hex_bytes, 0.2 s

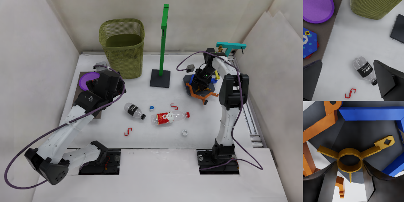R 321 889 621, -24 97 6, 38 4 92, 44. L -195 680 460, -19 53 83, 95 -12 29, 90. Camera 943, 0 87 50, 100 0 0

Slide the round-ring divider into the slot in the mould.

7FE7FB800800800800FFF800800800800800800000
